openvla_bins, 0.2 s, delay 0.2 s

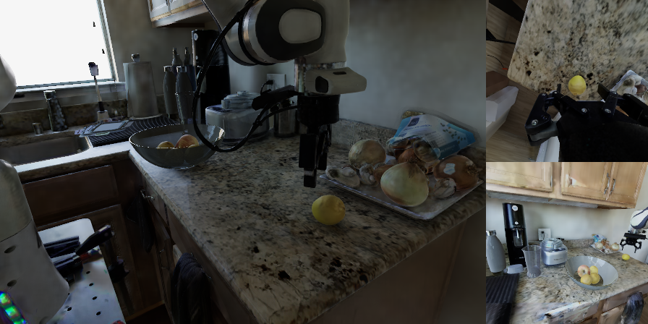R 144 32 572, 5 94 34, 45 -32 83, 88. Camera 345, -4 -93 -37

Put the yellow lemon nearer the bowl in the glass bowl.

127 127 129 128 129 127 254
